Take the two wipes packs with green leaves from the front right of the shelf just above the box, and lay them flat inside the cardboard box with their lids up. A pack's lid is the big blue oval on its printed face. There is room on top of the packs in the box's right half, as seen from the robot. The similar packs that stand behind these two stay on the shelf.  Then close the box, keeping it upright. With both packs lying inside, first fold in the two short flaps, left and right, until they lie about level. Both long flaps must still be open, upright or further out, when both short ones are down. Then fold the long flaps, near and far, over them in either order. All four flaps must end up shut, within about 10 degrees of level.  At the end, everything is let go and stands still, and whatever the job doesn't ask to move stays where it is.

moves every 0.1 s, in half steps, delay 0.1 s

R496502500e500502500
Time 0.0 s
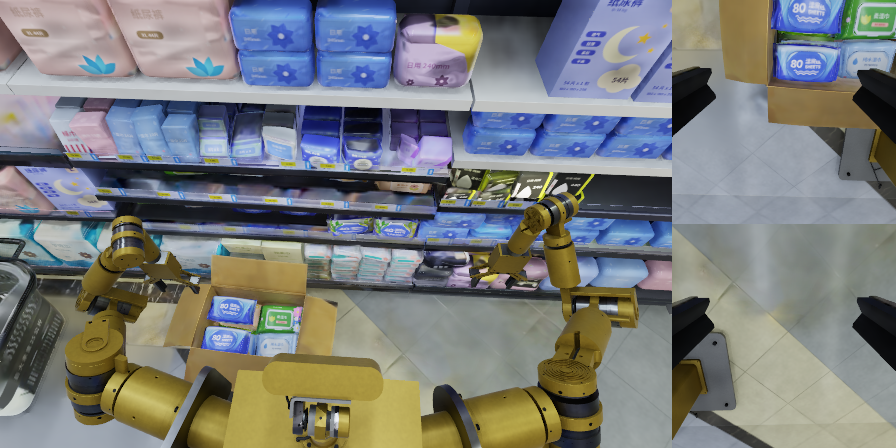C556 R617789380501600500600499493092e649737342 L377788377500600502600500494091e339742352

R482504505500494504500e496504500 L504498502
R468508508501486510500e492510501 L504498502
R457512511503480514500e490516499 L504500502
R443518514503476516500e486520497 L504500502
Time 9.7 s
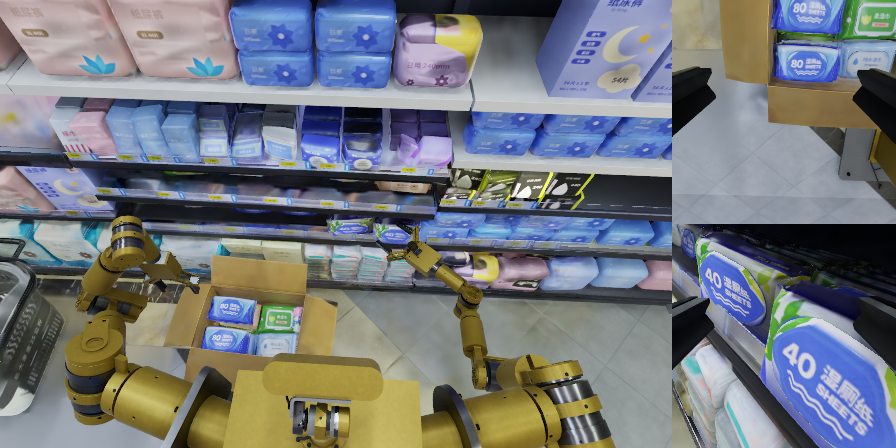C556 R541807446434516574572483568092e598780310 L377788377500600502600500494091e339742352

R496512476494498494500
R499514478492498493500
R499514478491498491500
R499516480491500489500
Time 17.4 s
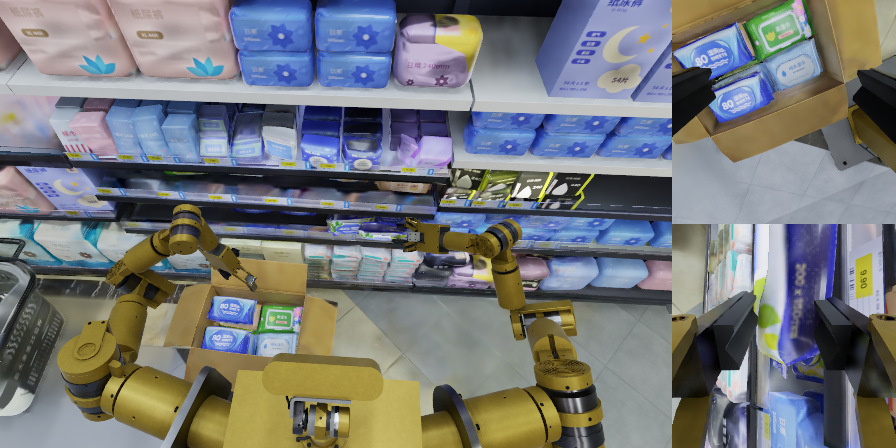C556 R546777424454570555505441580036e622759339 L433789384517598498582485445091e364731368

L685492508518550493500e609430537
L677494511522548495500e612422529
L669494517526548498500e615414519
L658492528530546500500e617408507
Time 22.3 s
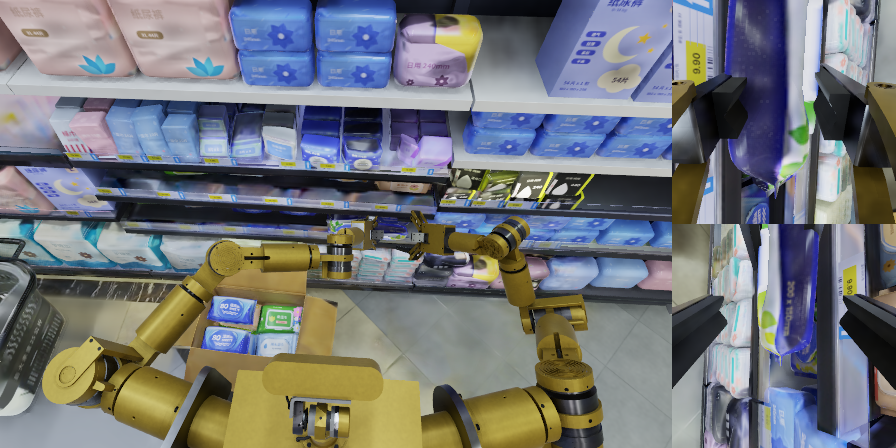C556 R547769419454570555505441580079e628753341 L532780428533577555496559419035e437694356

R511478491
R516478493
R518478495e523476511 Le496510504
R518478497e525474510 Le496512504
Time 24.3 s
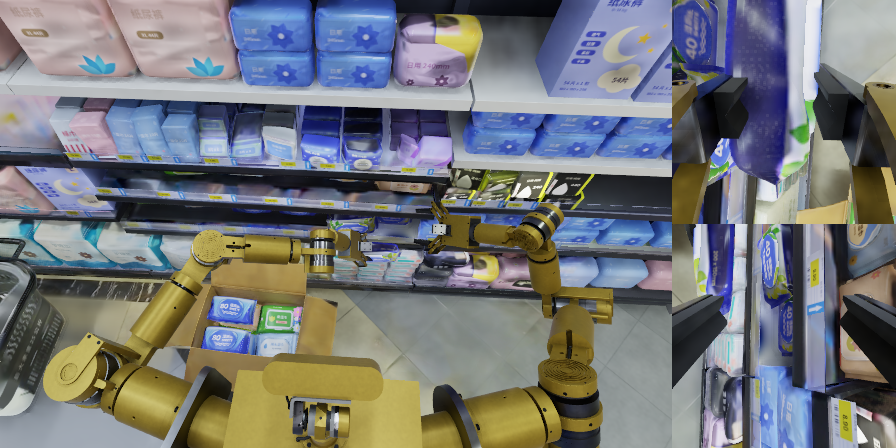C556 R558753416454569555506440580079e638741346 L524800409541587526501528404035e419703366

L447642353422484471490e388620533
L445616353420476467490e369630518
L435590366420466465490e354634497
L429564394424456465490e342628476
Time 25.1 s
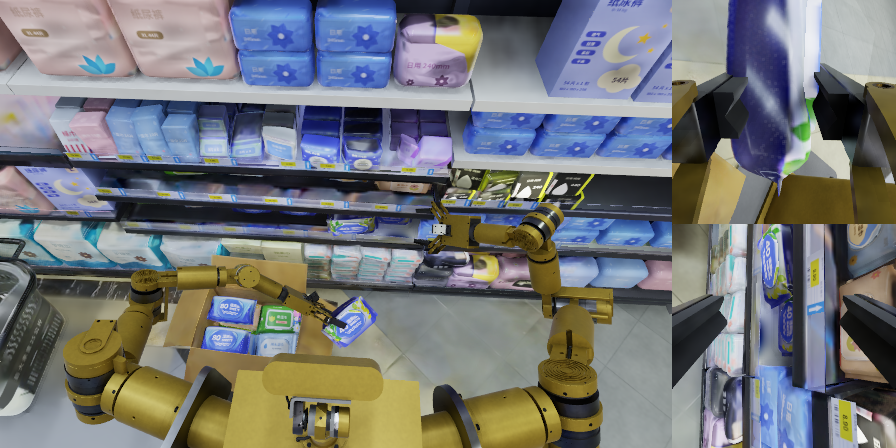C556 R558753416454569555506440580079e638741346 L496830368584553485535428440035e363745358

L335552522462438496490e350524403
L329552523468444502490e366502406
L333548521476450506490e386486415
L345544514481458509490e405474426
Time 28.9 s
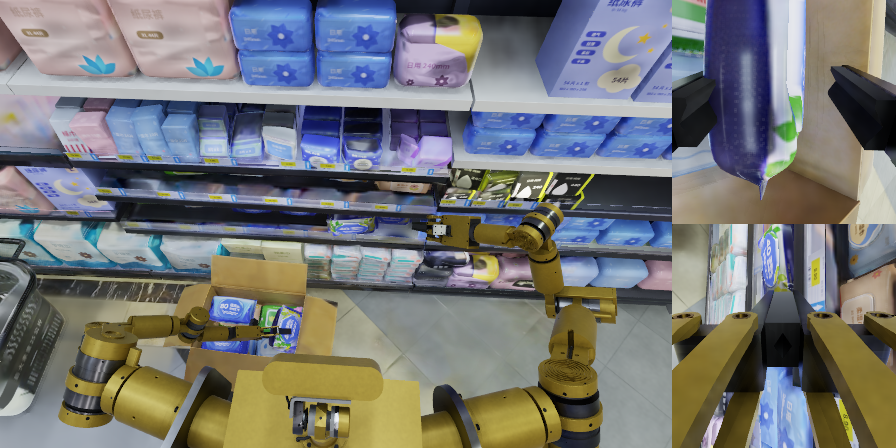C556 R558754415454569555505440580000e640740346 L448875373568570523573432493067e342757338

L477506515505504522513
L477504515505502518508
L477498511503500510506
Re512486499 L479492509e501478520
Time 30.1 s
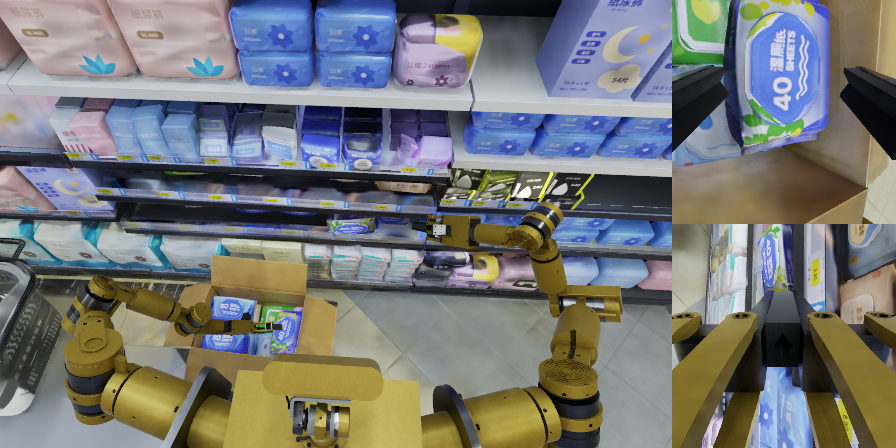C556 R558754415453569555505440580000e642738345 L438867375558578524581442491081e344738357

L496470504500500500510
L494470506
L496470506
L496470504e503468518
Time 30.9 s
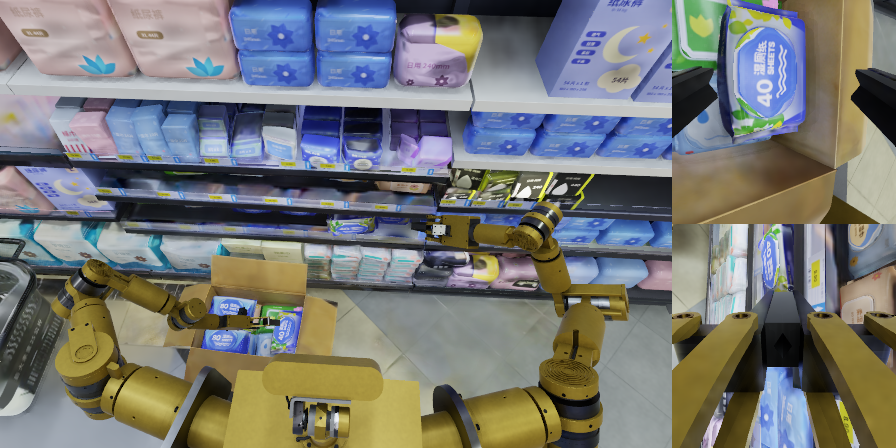C556 R558754416454569555505440580000e644736345 L437856376559577524581442491089e343727362

L498480500
L498480502
L498482504e507478514
L496482504e509478513
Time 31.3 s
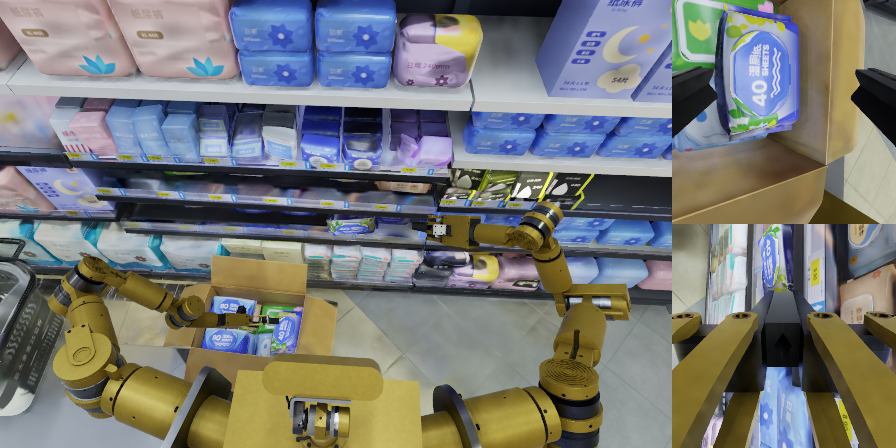C556 R558754415454569555505440580000e645736345 L436853376558578524581442492089e343724363

Re510486499 L498482502
Re512484499 L500486502
L500488502
L498488502
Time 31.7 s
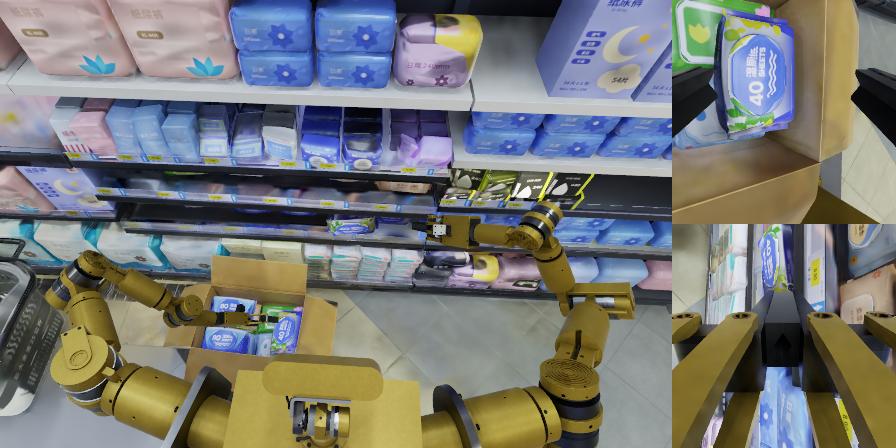C556 R558754416454569555505440580000e646734345 L437849376559577524581442491089e344721365

L498490502
L498492502e511486509
L498492502e513486511
L500492502
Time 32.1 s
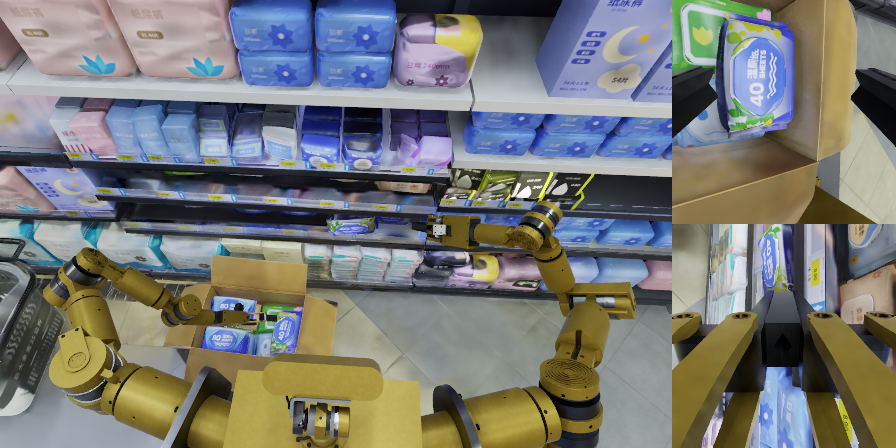C556 R558754415454569555505440580000e647734345 L436848376558578524581442491089e344719365

Re510486499 L500492502
Re512484499 L500494500
L498496500
L498496502
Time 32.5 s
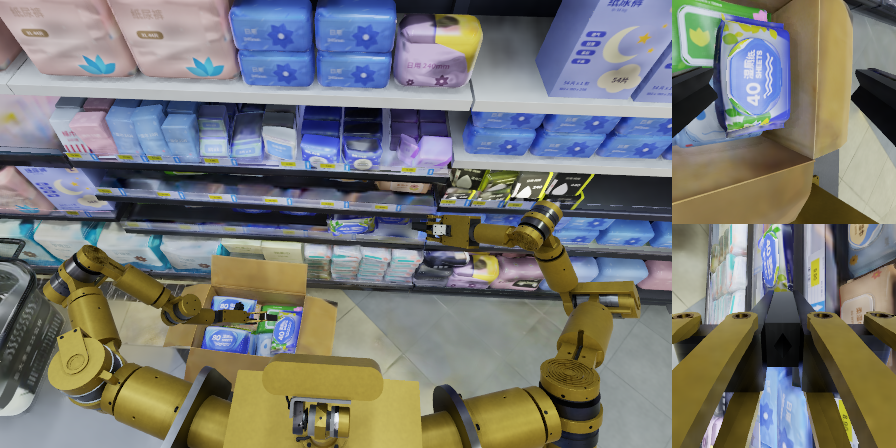C556 R558754416454569555505440580000e648733344 L436846376559577524581442491089e344717366

L498496502
L500494502
L498494500e510490507
Re510486499 L498496500e510490507
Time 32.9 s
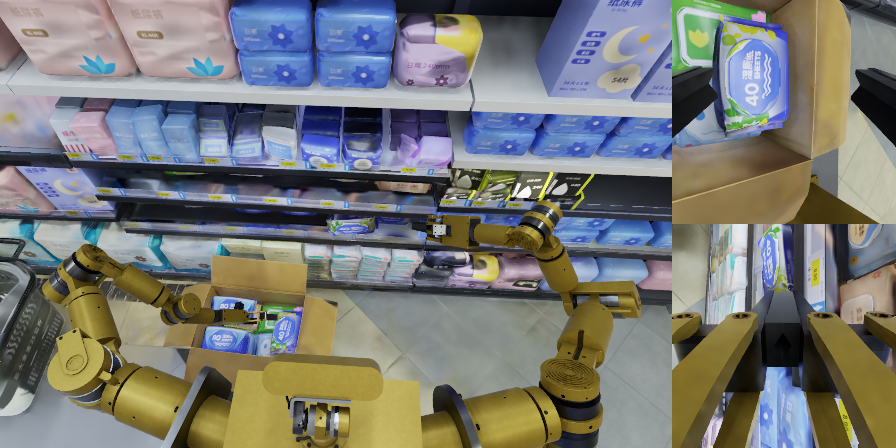C556 R558754415454569555505440580000e649732344 L436845376558577524581442492089e345716367

Re510484499 L500496500
L500494502
L500494502
L498496502
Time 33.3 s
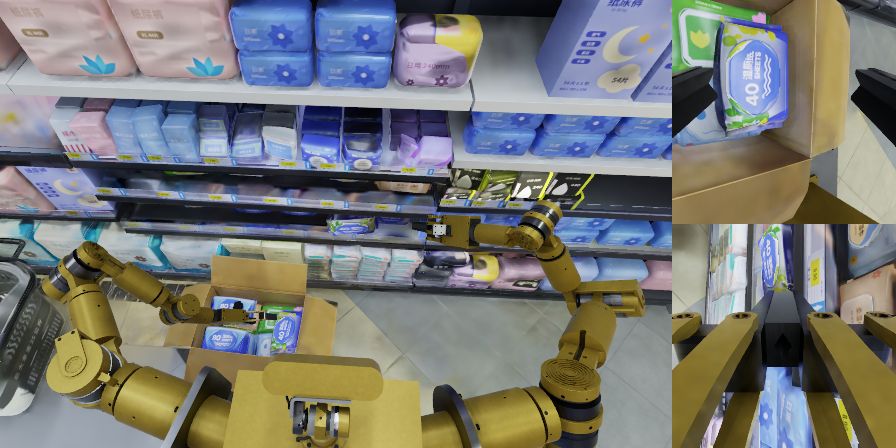C556 R558754416454569555505440580000e650731344 L436844376558577524581442491089e345715367

hold
hold
hold
hold
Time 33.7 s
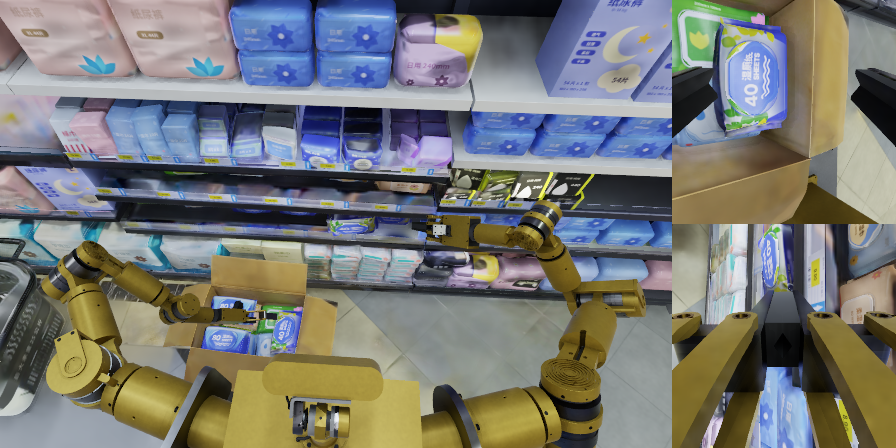C556 R558754415454569555505440580000e650731344 L436844376559577524581442491089e346715367

hold
L507500516506504500500e504504502
L524500557524514502500e523510509
L553494607547524507500e549518517
L591476643563532506500e574528523
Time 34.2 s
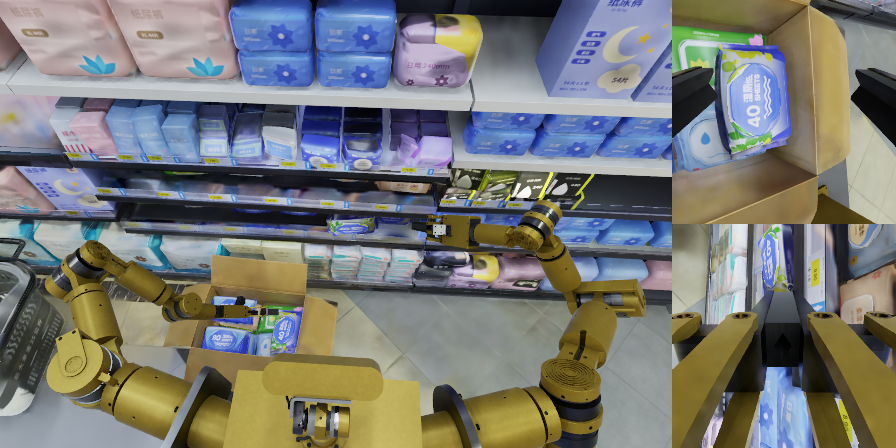C556 R558754415454569555505440580000e650731344 L439844386559575530581446478089e349716368

L632452656574536505500e594536522
L664424650582536505500e605544517
L688398626584534501500e611550509
L693380598580528497500e610550499
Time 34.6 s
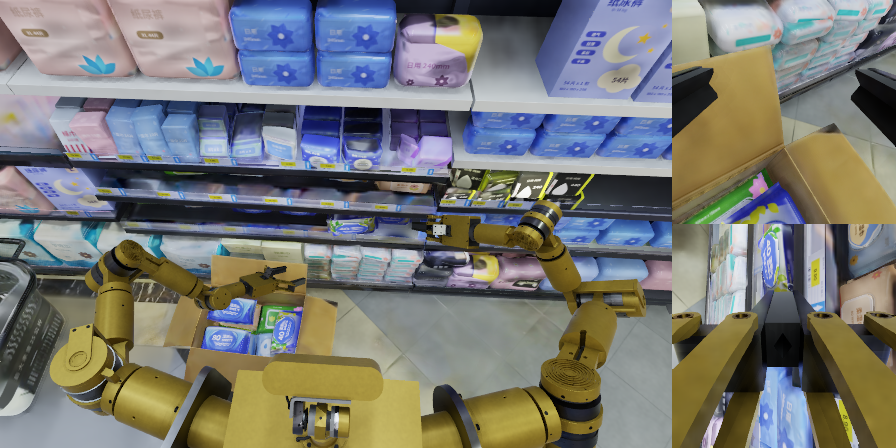C556 R558754415454569555505440580000e650731344 L471827423568549555569482430089e369724372

L678374565572518495500e604548489
L649382539560510494500e589542484
L609408519542506493500e567534484
L565446506524504496500e539520490
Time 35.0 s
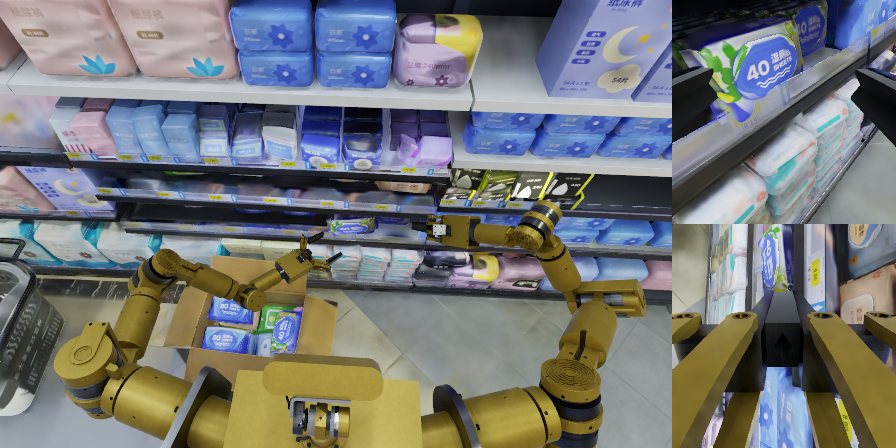C556 R558754415454569555505440580000e650731344 L499805435574522564562512423089e385731371

L526482498508500498500e518510495
L506498498
hold
hold
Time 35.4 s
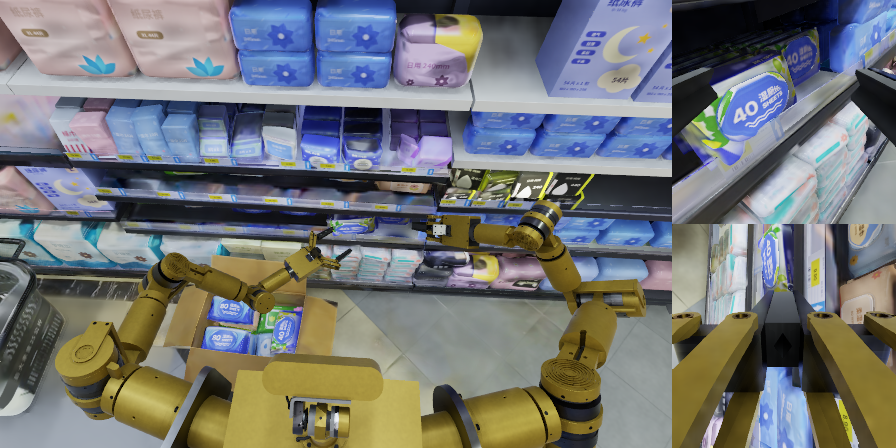C556 R558754415454569555505440580000e650731344 L505800435575516564562517423089e390734370

hold
L505500512
L507500522
L510500525
L510498527498500498500
L510498527
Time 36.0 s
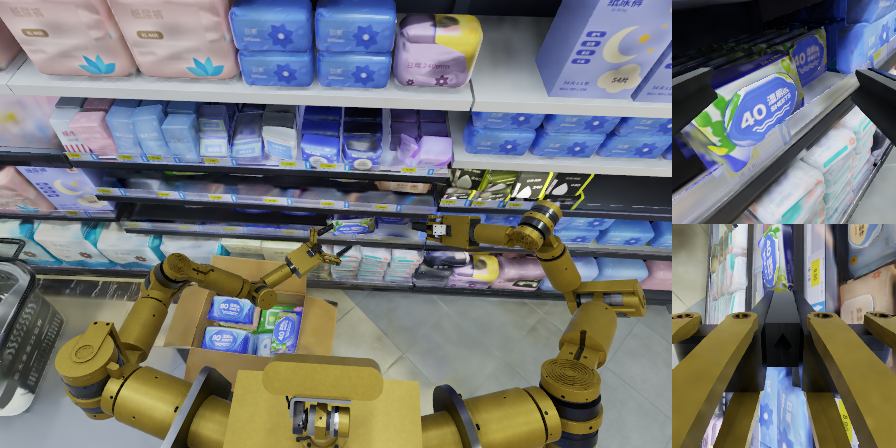C556 R558754415454569555505440580000e650731344 L506800440575516564563515424089e392734369

L508498528
L510500525
L510500525500500498500
L512500525
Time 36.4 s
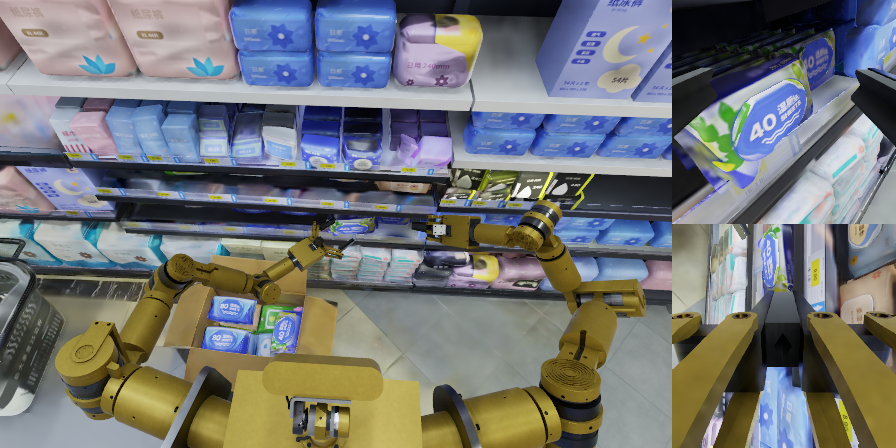C556 R558754415454569555505440580000e650731344 L507800446575516564563515424089e395734369

L511502523
L509500513
L509500509
L511500513
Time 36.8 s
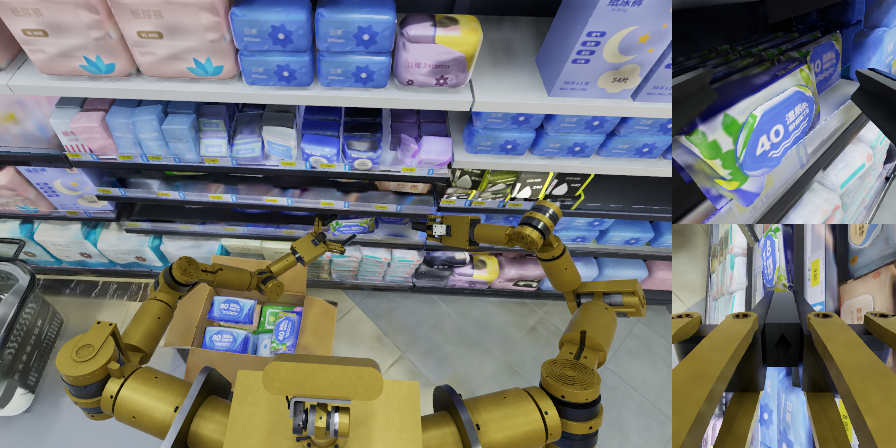C556 R558754415454569555505440580000e650731344 L509800450575516565563514424089e398736368

L511500515
L511500513
L509502511
L507502510
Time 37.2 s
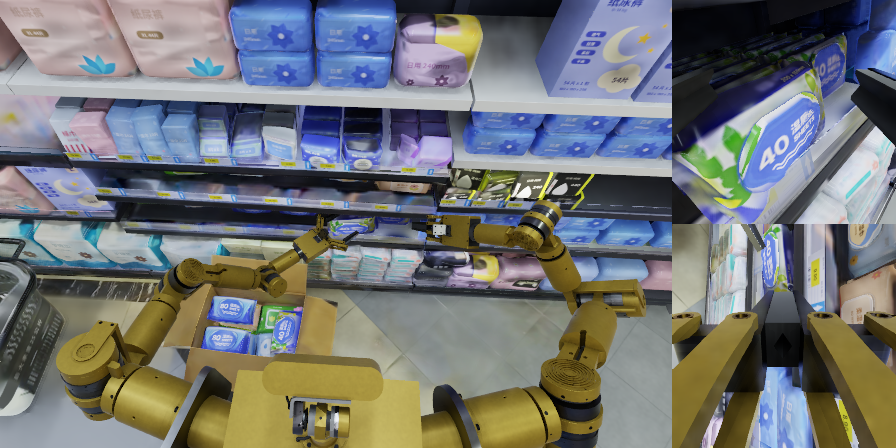C556 R558754415454569555505440580000e650731344 L511800453575515565563514424089e400736367

L507502510
L504500506
L504504502
L502508502
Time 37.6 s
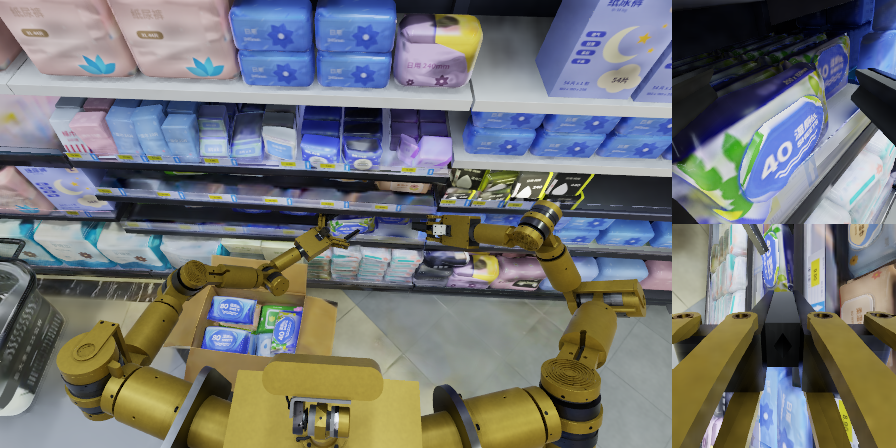C556 R558754415454569555505440580000e650731344 L512800455575515565563514424089e402738365

L502510502
L502510502
L502508502
L502508500
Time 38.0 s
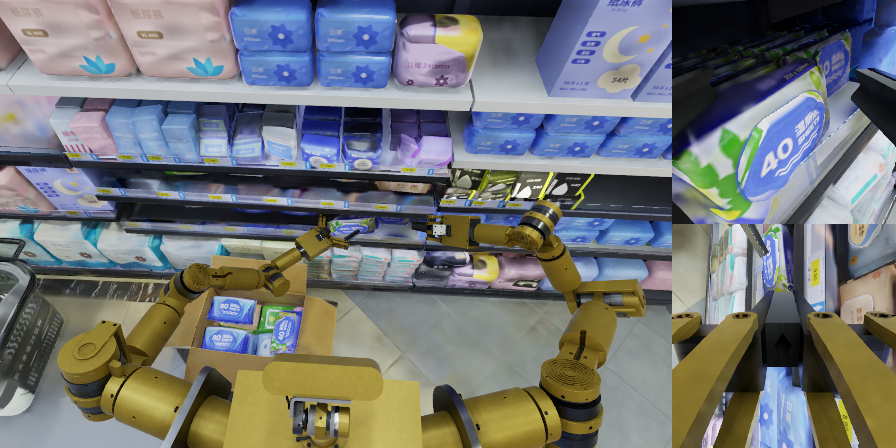C556 R558754415454569555505440580000e650731344 L513801455575515565563514424089e404739364

L500506500
L500506500
L500506500
L500506500
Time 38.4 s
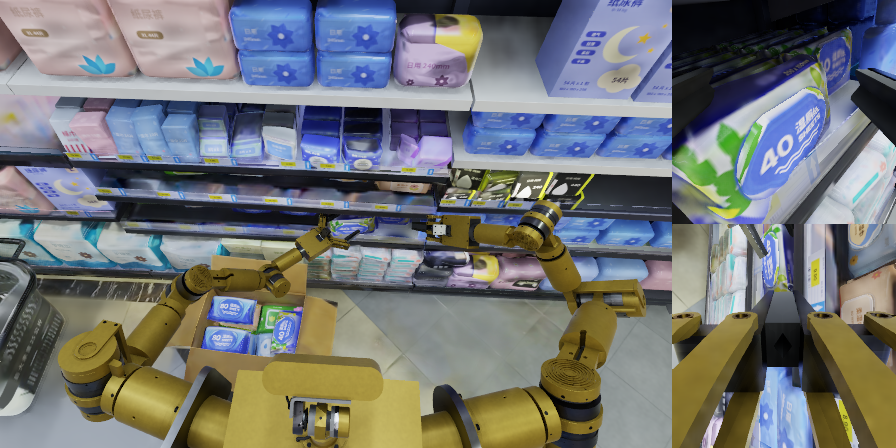C556 R558754415454569555505440580000e650731344 L513802456575515565563515424089e405740363

L502506498
L500506498
L500508498
L500506500
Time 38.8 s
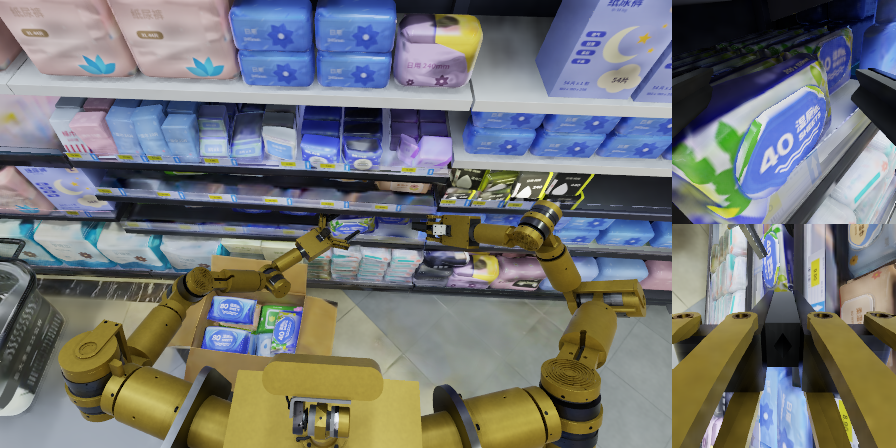C556 R558754415454569555505440580000e650731344 L513803456575515565563515424090e405741363

L500508498
L500508498
L500508498
L500508498
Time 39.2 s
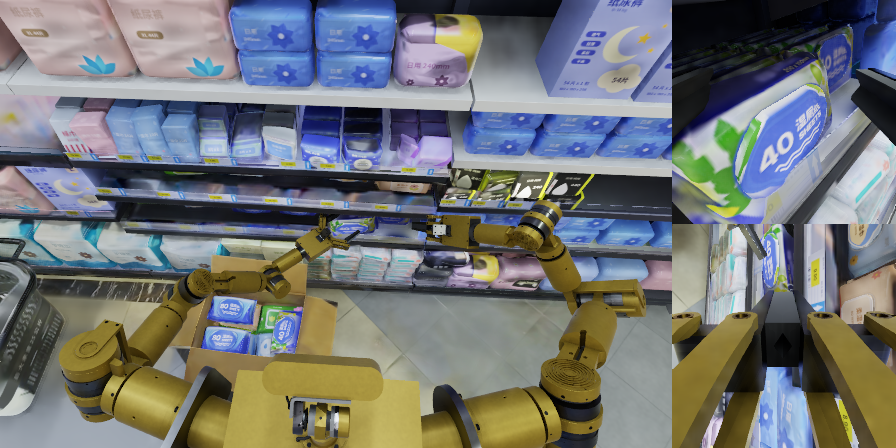C556 R558754415454569555505440580000e650731344 L513803456575515565563515424090e406742362

L500508498
L500506498
L500504498
L500504498
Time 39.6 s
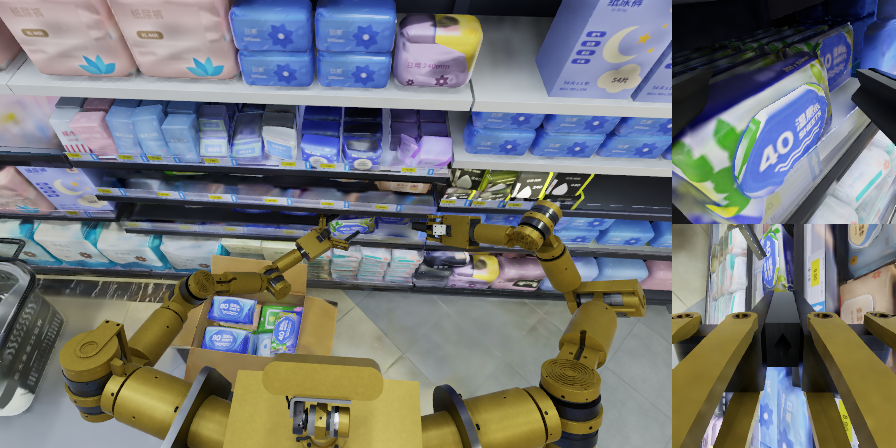C556 R558754415454569555505440580000e650731344 L513804456575515565563516424090e406743361

L500504498
L498504500
L500504498
L500504498
hold
L500510494
L499518490496500500500
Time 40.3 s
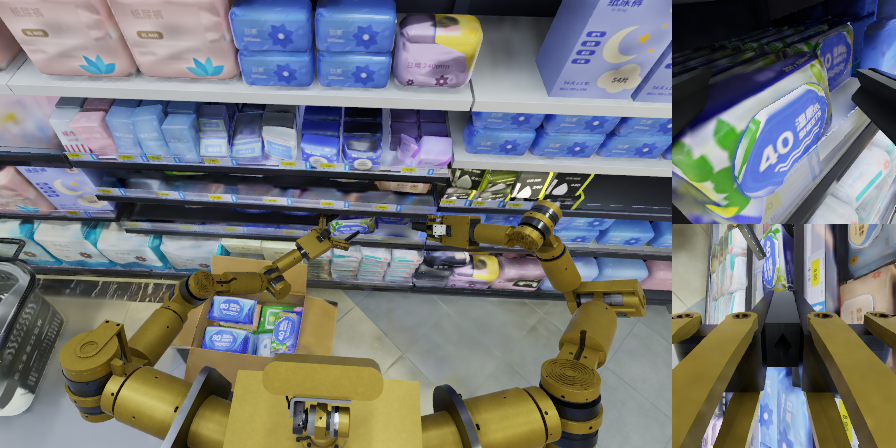C556 R558754415454569555505440580000e650731344 L513804456575514565563516424090e406743362

L499516484
L499510478496500502500
L498510474494502504500
L498508476494502502500
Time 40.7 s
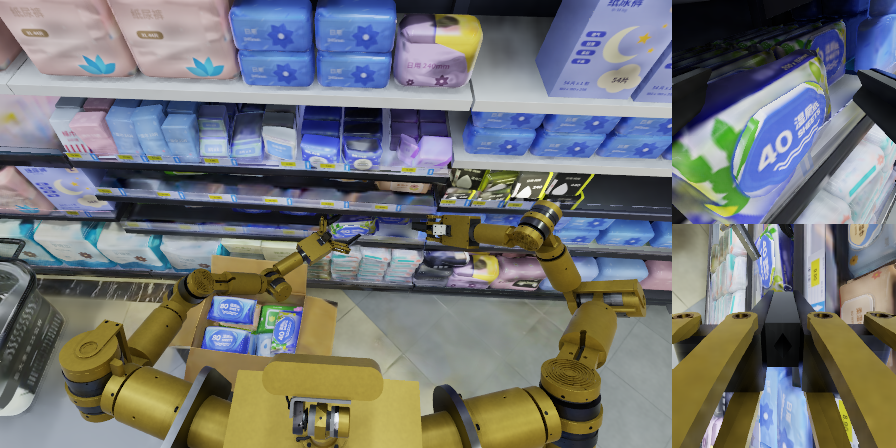C556 R558754415454569555505440580000e650731344 L514805452575516564562518423091e405741363

L497506478494500502500
L498508476494500502500
L498510476492500502500
L498512474492500504500
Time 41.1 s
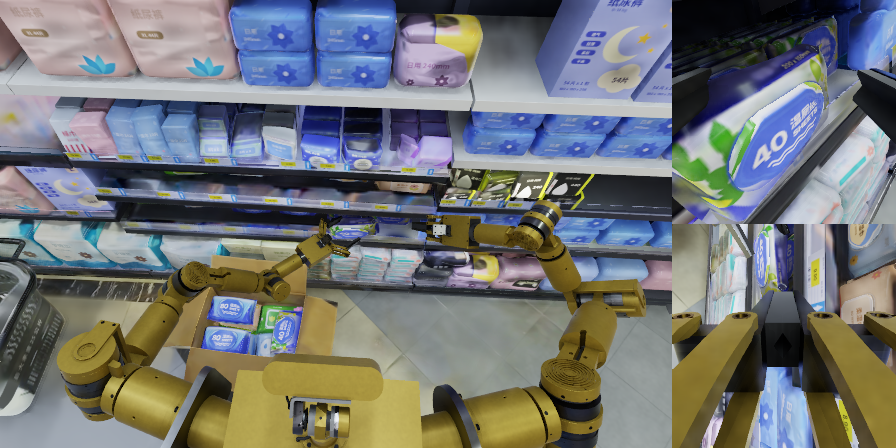C556 R558754415454569555505440580000e650731344 L513804449574519564561519423091e402737366

L498512476490500507500
L498516476489500509500
L499516478491502511500
L498518476491502511500
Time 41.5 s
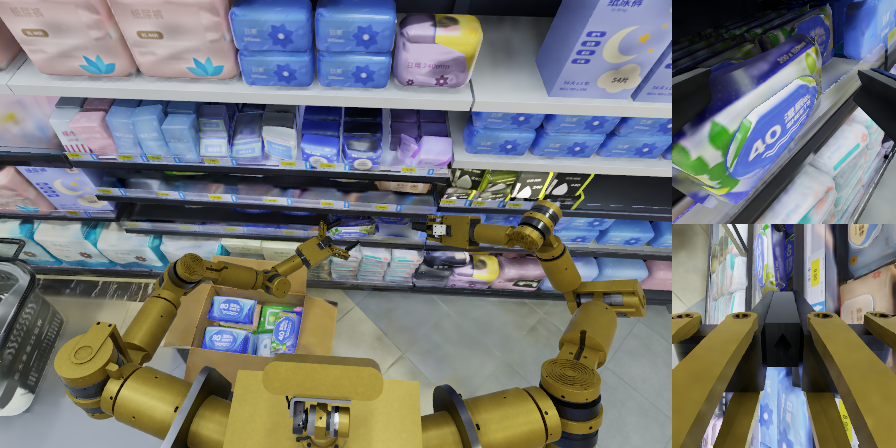C556 R558754415454569555505440580000e650731344 L512805446573526564560521423092e401732369

L498520476490500507500
L500524476490500505500
L498528476490500503500
L498530476492500499500
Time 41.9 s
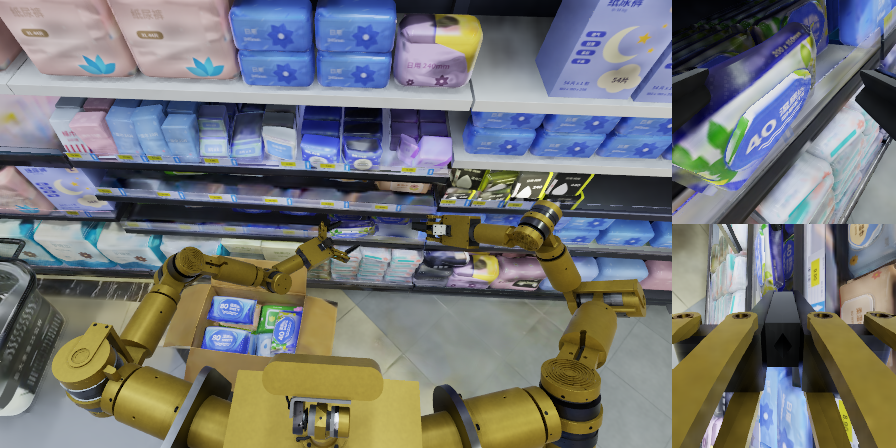C556 R558754415454569555505440580000e650731344 L512806444571531563558524422094e402727370

L500500500500500500507
L500500500
L500498494
L498490494
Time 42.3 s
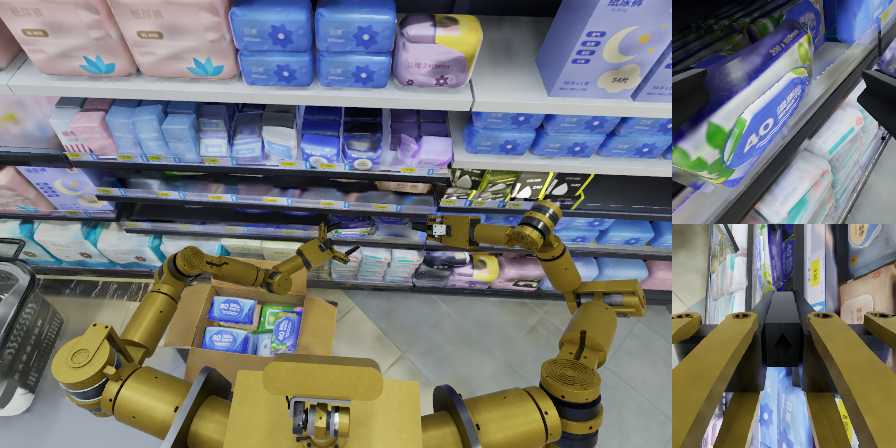C556 R558754415454569555505440580000e650731344 L513807443571532562557524422095e402726370

L498492496
L498496498
hold
L500498494500500500490
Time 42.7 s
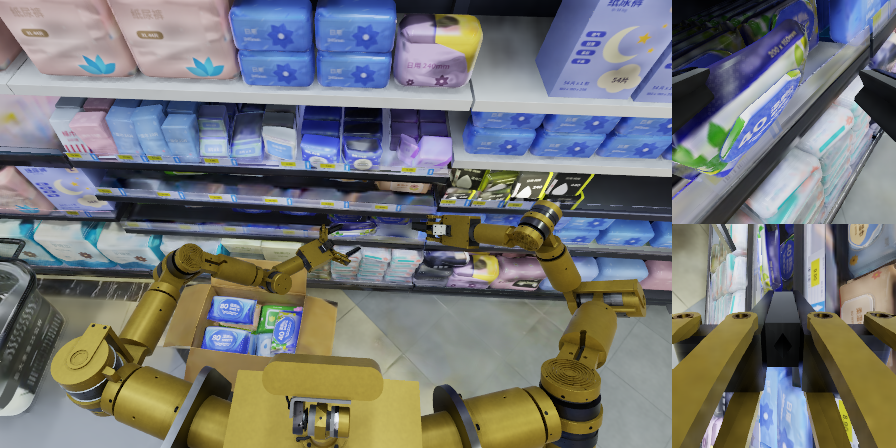C556 R558754415454569555505440580000e650731344 L513806441572533561557522421093e402724371

L499496488500500500481
L499496488498500498484
L497496490498500498493
L497496490
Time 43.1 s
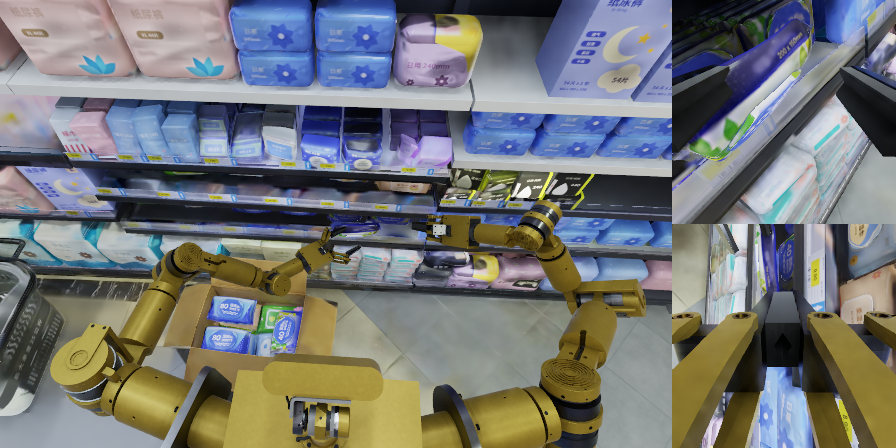C556 R558754415454569555505440580000e650731344 L513806438572534561557521421073e402723371

L499496490
L499496492
L500496494
L500496494
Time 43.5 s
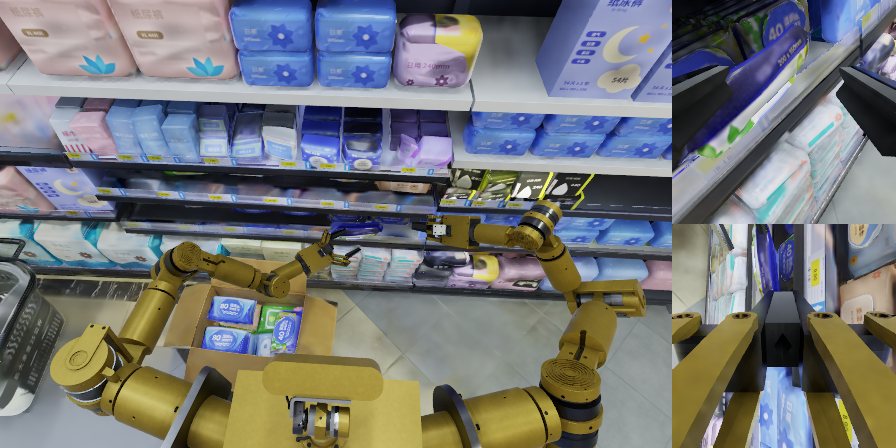C556 R558754415454569555505440580000e650731344 L513806436572534561557520421073e401723372

L500498494
L500498496498498500500
L500498496
L500496496
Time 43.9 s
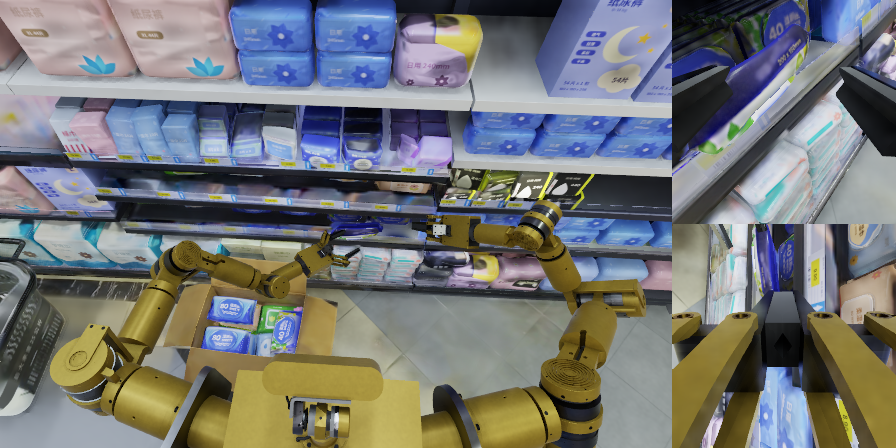C556 R558754415454569555505440580000e650731344 L512806436571534561558520421073e401722372

L500498496
L500498496
L500498496
L500498496
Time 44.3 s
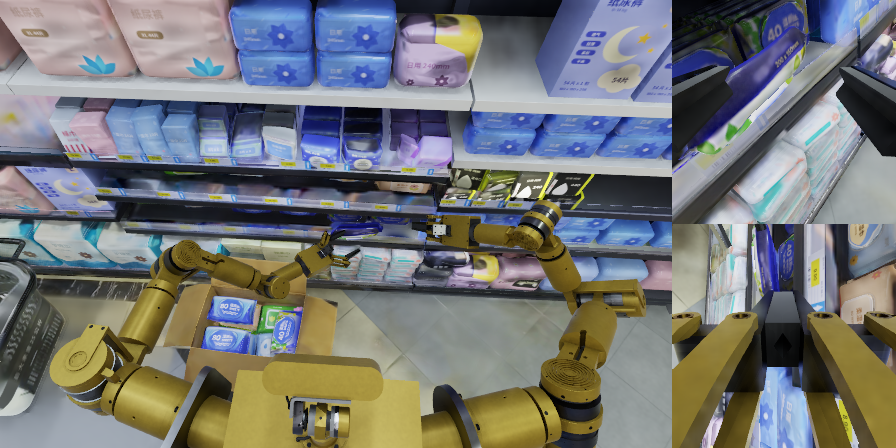C556 R558754415454569555505440580000e650731344 L512805434571534561558520421073e401721372

L500496496
L500496496
L500498496
L500498496
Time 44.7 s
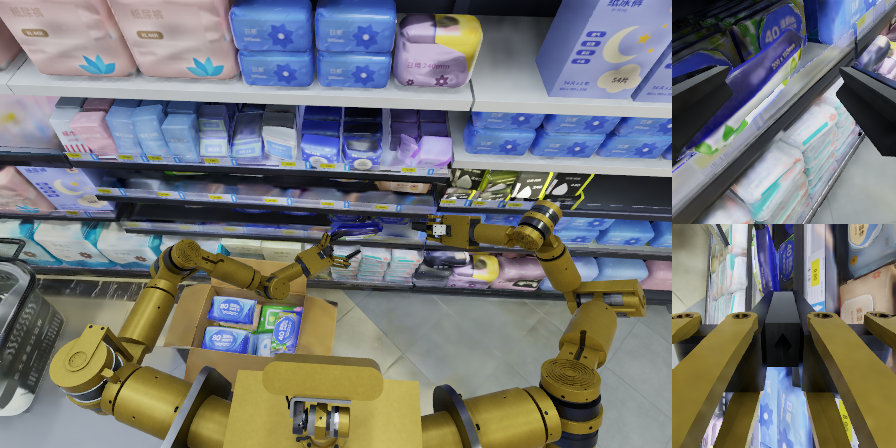C556 R558754415454569555505440580000e650731344 L513804433572534561558519421073e401721372

hold
hold
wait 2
L500500500498500498500e498500500
L502498500496498496500e498502500
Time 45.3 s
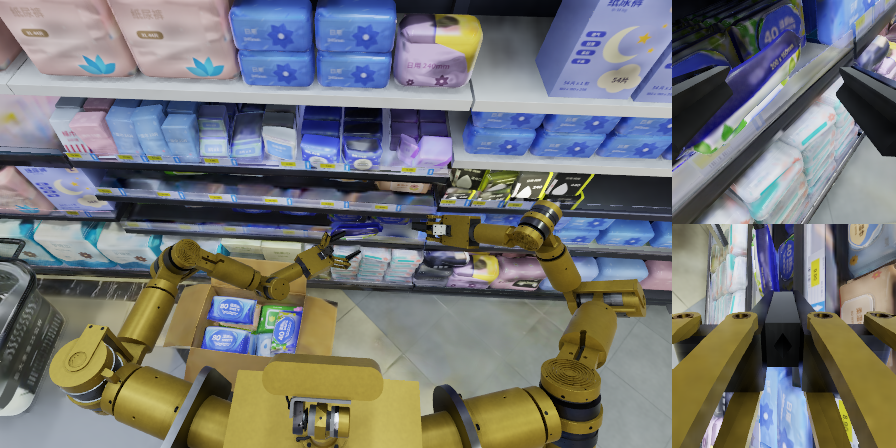C556 R558754415454569555505440580000e650731344 L512804433572534561558519421073e401721372

L504496500494496494500e500502500
L510492497491496491500e502504498
L512490497489496487500e502504498
L514488497487494485500e502506498
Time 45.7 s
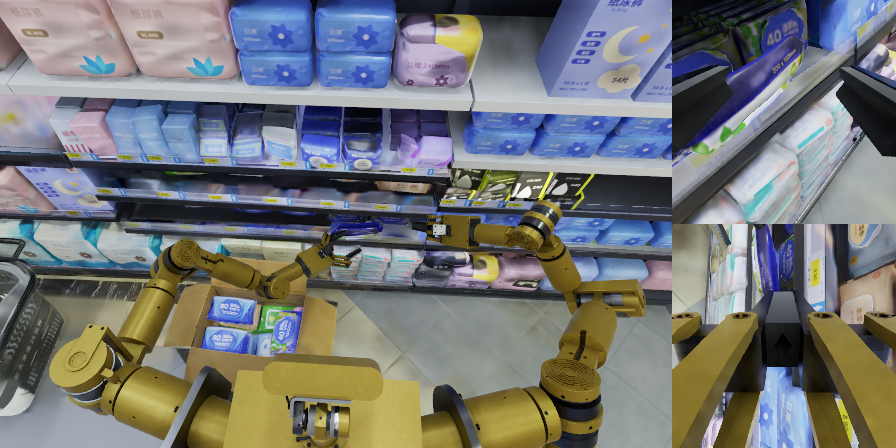C556 R558754415454569555505440580000e650731344 L513803433572533561562510422073e401721372

L518486497485492483500e504508498
L520484495481490477500e506508496
L522484495478490475500e506510496
L522480495476490473500e504510496
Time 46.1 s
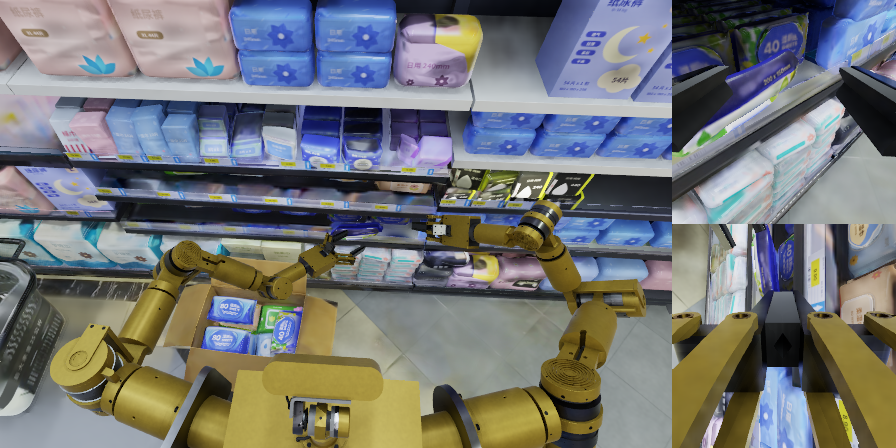C556 R558754415454569555505440580000e650731344 L517800433572530562567490427073e401722372

L524478494474488472500e504510496
L524478496472488470500e506512494
L524476496470486466500e506512494
L524476496468486466500e506514494
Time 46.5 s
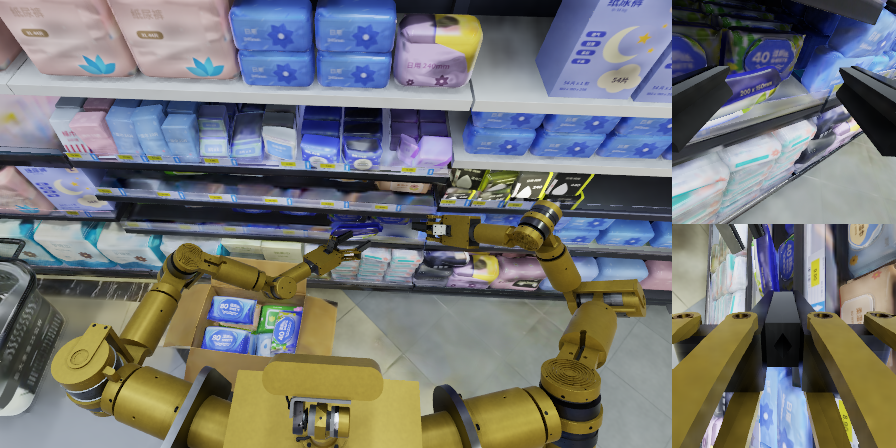C556 R558754415454569555505440580000e650731344 L521795433573527563569464437073e402724371

L526474494466486464500e506514494
L522474499465484460500e506516494
L522474499463484458500e507516492
L520476499461484458500e505516492
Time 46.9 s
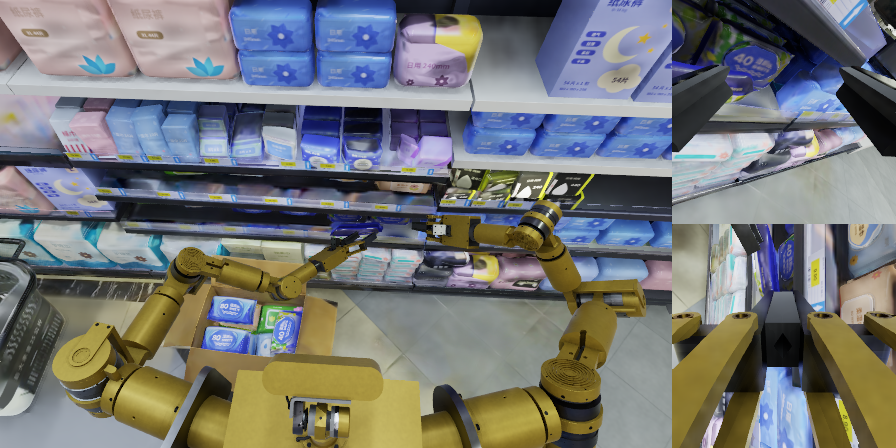C556 R558754415454569555505440580000e650731344 L526789433572522566558428461073e403728369

L518474501459484456500e505516492
L516476501459484454500e505516492
L514476503457482455500e505518492
L512478503457482453500e505518490
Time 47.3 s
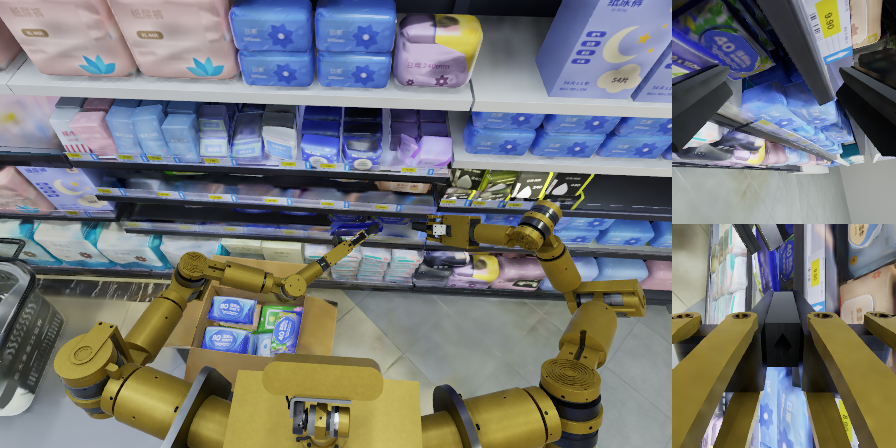C556 R558754415454569555505440580000e650731344 L529783434570519569532405494073e405731368

L510478505455482451500e505518490
L508482505455484451500e505518490
L505482510455482449500e505520490
L503488510455480449500e507522488
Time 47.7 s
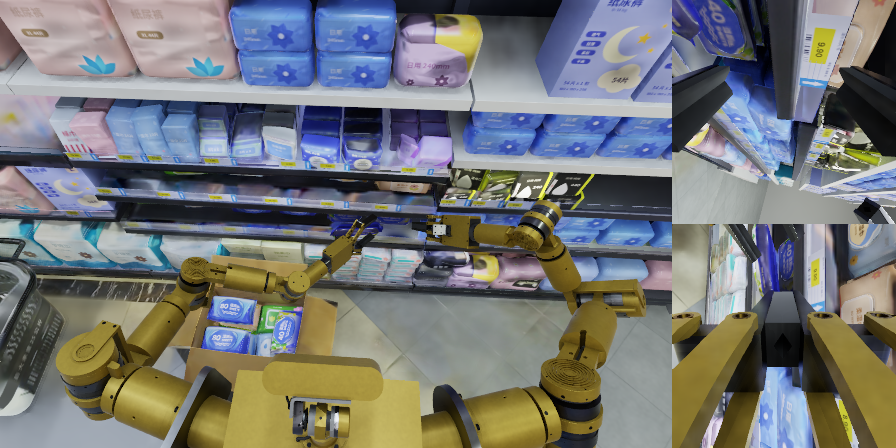C556 R558754415454569555505440580000e650731344 L530779436567517572493405529073e406735366

L502490508453480449500e507520488
L499492508453482449500e505520488
L497494510453480447500e503520488
L493500512455480447500e505520486
